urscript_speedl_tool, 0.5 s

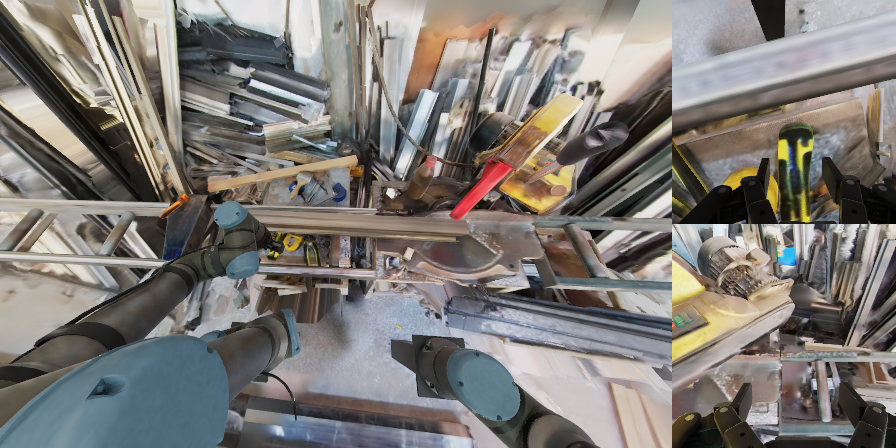R 698 340 249, 6 87 49, 100 -4 -6, 88. L -288 739 278, 1 100 4, -96 0 28, 56. Camera 777, -4 89 46, 100 5 0

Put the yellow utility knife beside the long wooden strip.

speedl(in_tool([0.000, 0.000, 0.000, 0.00, 0.00, 0.00]), a=5) # right
rq_move(0) # right
speedl(in_tool([0.000, 0.000, 0.016, 0.00, 0.00, 0.00]), a=5) # left
rq_move(90) # left
